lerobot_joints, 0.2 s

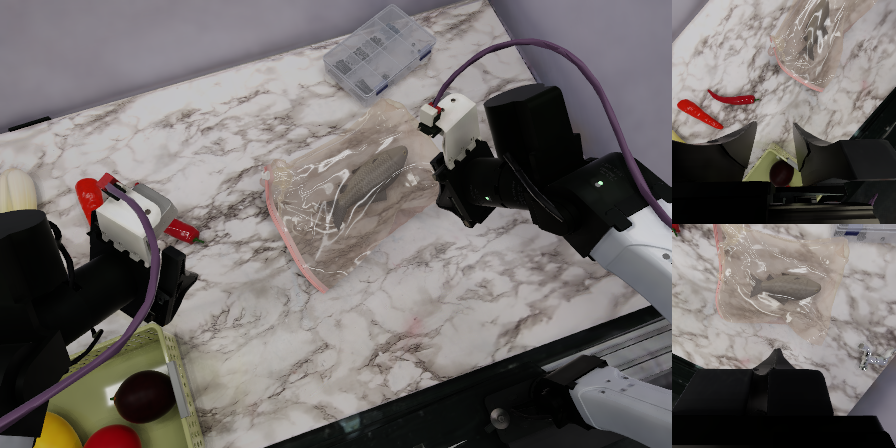R joints 8 76 63 -40 -13 -12, 316 -225 175, 54 31 -78, 44 -90 -5, 0. L joints -17 81 72 -38 24 24, 337 151 215, 49 -56 -67, -76 -64 -1, 59. Camera 143 -10 743, 31 -10 -95, -33 -94 -1
{"right_j1.pos": 8.5, "right_j2.pos": 75.6, "right_j3.pos": 63.0, "right_j4.pos": -40.2, "right_j5.pos": -12.7, "right_j6.pos": -12.3, "right_grip.pos": 0, "left_j1.pos": -16.7, "left_j2.pos": 80.9, "left_j3.pos": 72.1, "left_j4.pos": -37.6, "left_j5.pos": 24.2, "left_j6.pos": 23.9, "left_grip.pos": 67}

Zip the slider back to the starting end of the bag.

{"right_j1.pos": 7.9, "right_j2.pos": 73.4, "right_j3.pos": 64.9, "right_j4.pos": -38.4, "right_j5.pos": -13.2, "right_j6.pos": -12.2, "right_grip.pos": 0, "left_j1.pos": -17.2, "left_j2.pos": 81.8, "left_j3.pos": 70.7, "left_j4.pos": -36.1, "left_j5.pos": 23.3, "left_j6.pos": 22.1, "left_grip.pos": 68}
